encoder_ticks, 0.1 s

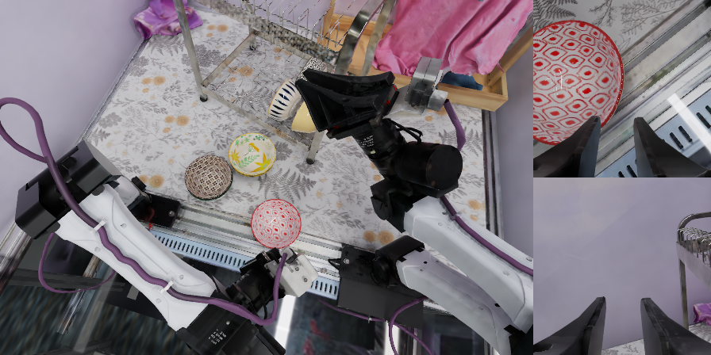R joints 41 53 22 69 -21 26, 169 -47 386, 30 76 58, 95 -28 -13, 24. L joints -117 111 79 -56 -60 -71, -44 -67 115, 78 -42 -46, -57 -78 -25, 23. Camera -135 -64 705, 39 11 -91, 26 -96 0
2517,2650,2301,2833,1810,2349,24,712,3316,2951,1408,1371,1240,23

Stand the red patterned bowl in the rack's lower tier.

2517,2650,2301,2833,1810,2349,24,697,3346,2976,1355,1325,1237,24
